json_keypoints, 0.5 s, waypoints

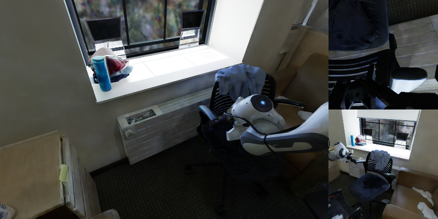R 574 473 -47, 52 -1 -85, 0 100 -2, 88. Camera 39 886 583, 74 -14 -66, -18 -98 2
{"arm": {"points": [512.0, 474.9, 55.8, 574.4, 419.4, -45.9, 574.2, 527.5, -47.6]}}

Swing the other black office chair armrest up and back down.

{"arm": {"points": [521.0, 482.2, 45.6, 587.9, 447.5, -53.9, 588.3, 515.7, -54.0]}}
